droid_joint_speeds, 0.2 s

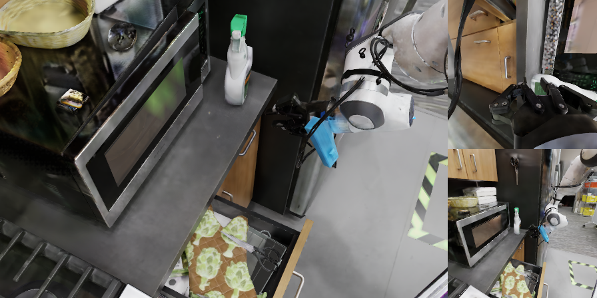R joints -29 34 9 -123 116 136 -68, 624 -94 49, 75 43 -50, 46 22 86, 42. Camera 144 437 964, 44 -34 -83, -61 -79 0

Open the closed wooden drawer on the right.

[-0.06, 0.41, -0.04, 0.12, 0.18, -0.37, -0.39, 0.53]
